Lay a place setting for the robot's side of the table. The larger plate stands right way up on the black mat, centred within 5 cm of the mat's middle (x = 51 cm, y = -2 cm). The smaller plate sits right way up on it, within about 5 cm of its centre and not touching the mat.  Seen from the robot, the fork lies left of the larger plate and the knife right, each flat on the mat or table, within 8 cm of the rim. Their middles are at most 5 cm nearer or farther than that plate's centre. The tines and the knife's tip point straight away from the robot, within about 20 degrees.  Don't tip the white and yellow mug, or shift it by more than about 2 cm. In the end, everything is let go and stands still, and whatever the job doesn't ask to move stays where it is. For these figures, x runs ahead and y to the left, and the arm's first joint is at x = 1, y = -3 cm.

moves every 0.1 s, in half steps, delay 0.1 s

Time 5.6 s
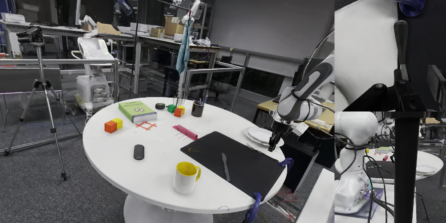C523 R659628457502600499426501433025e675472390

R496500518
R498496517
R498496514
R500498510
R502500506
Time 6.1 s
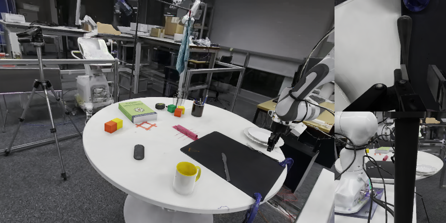C523 R659628459502600500426501432025e674473391

hold
hold
hold
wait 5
R491512515500498500500
R482524526500496500500
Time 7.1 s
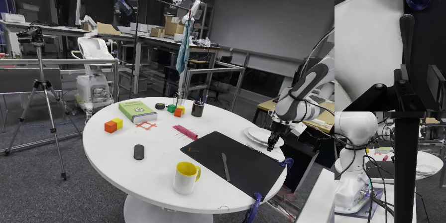C523 R659629460501600500427501432025e674474392

R477532533
R484530528500496500500
R488532524
R493528520500496500500
R493524518
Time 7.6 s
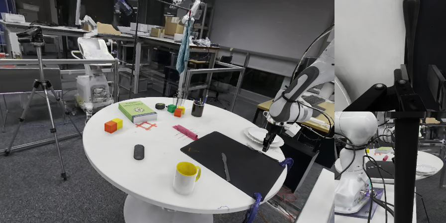C523 R655633464501600500428500430025e671477397

R494522515
R494518512
R496518508
R499518506
R500518503
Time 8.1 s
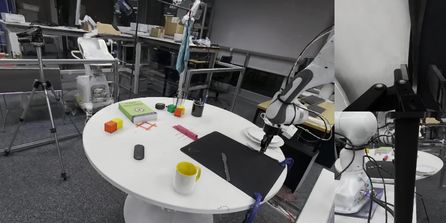C523 R654637466501600500429500430025e669480401

R500514503
R500508503
hold
hold
hold
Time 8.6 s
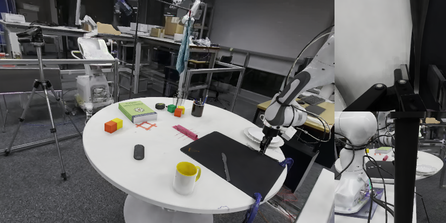C523 R654639466501600500429500430025e668481403

hold
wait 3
R500500500500500500475
R502500499500500500475
R502500499500500500477
R502500499500500500486
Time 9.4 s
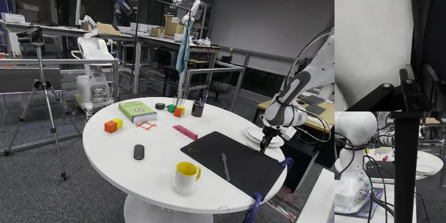C523 R654639466501600500429500430014e669481403

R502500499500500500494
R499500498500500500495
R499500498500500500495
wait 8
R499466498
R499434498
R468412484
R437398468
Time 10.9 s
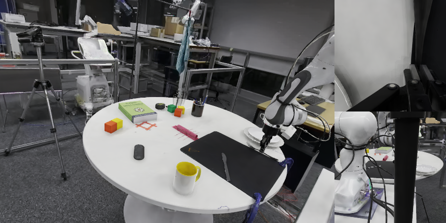C523 R654636467500600501429501429002e669480401

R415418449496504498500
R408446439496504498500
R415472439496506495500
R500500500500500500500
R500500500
